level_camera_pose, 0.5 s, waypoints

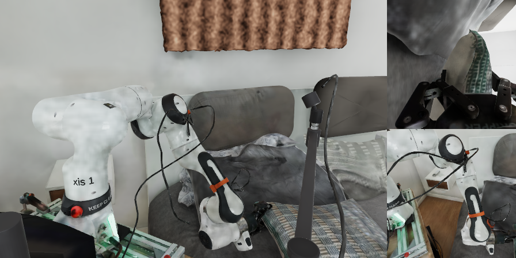R 316 715 978, 80 12 59, 16 -99 -1, 77. Camera 830, 0 33 94, 100 0 0
R579679495580512559516401499077

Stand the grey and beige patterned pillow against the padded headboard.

R579632495588496548526420446038
